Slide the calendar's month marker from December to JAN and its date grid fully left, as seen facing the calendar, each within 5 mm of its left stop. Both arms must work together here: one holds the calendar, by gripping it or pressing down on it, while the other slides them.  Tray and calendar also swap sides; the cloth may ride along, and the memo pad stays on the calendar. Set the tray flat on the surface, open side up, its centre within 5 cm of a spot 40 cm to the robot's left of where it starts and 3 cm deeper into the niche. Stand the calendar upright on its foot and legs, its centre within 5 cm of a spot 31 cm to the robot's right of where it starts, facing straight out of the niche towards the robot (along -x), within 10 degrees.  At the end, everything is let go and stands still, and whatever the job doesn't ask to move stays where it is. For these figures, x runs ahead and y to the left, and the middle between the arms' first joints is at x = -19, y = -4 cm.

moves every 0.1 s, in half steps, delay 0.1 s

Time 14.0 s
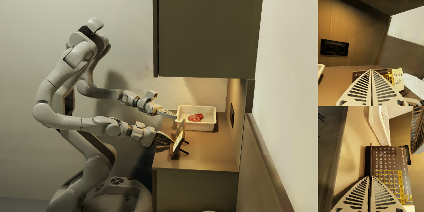C520 R518698653588540527542409496004e359644626 L523669668581515443446481418000e387654772

R498504502 L505504401503508512500
L505504401503508512500
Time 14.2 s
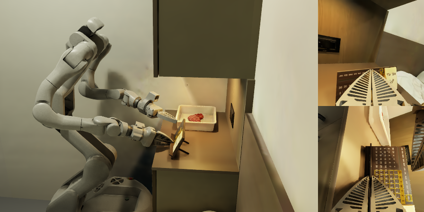C520 R518698653588540527542409496004e359644626 L522671655577520440444478420000e393657765

L506498423501506510500
L506496445501504506500
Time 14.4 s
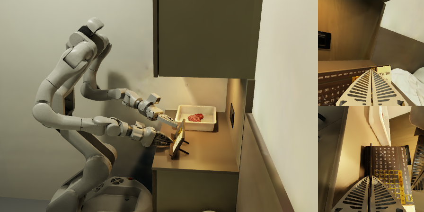C520 R518698653588540527542409496004e359644626 L522672648575524438443477421000e397658760

L503494472
L503494490
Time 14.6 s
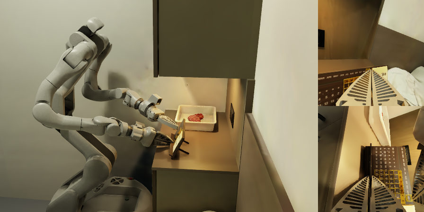C520 R518698653588540527542409496004e359644626 L523672642573526437442475422000e400658756

L502496498
L502496498
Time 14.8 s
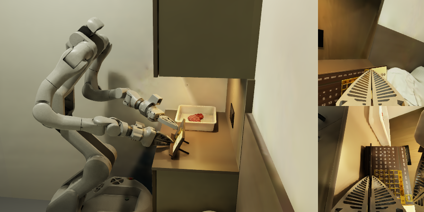C520 R518698653588540527542409496004e359644626 L523672641573526437442475422000e400658755

L502494500
L502494500
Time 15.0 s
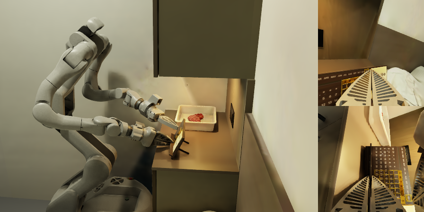C520 R518698653588540527542409496004e359644626 L523672641573526437442475422000e400658755

L502494500
L500496500
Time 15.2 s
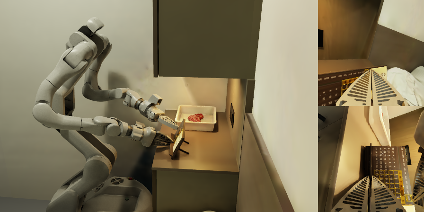C520 R518698653588540527542409496004e359644626 L523672641573526437442476422000e400658755

L500496500
hold
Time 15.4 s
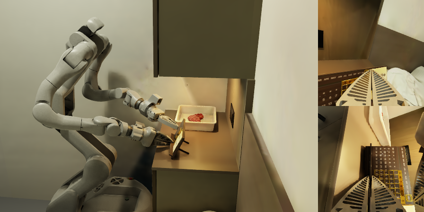C520 R518698653588540527542409496004e359644626 L523671641573526437442476422000e400658755

hold
hold
